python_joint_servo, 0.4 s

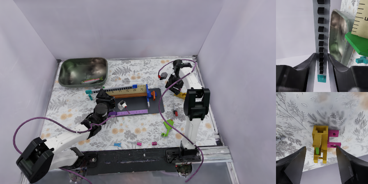R joints 0 124 104 -66 -2 -61, 418 -328 67, 7 4 -100, 87 -48 4, 62. L joints -43 73 31 29 -33 80, 346 153 202, 97 -14 -19, -20 -2 -98, 22. Camera -81 -27 966, 48 -3 -88, -4 -100 1
right.servo_j([0.002, 2.166, 1.809, -1.147, -0.043, -1.057])
right.gripper.move(0.062)
left.servo_j([-0.749, 1.282, 0.548, 0.500, -0.582, 1.396])
left.gripper.move(0.022)

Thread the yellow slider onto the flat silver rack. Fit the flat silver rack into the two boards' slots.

right.servo_j([0.116, 2.277, 1.936, -1.276, 0.203, -0.916])
right.gripper.move(0.063)
left.gripper.move(0.000)
